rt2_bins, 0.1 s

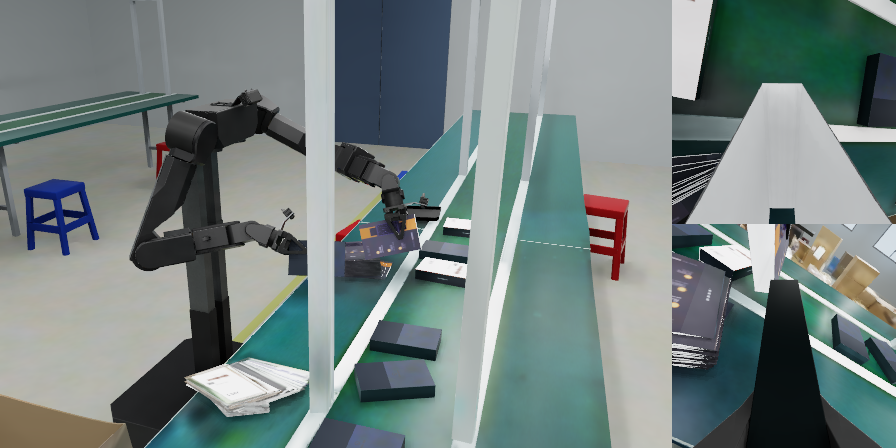R 325 -126 132, 94 13 -32, 27 -86 44, 30. L 596 -5 174, 32 -32 -89, 12 -92 38, 35. Camera 993 -1665 832, -32 88 -34, 94 34 0

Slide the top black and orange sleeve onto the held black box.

0 128 128 128 128 128 128 255 128 124 128 129 126 129 174
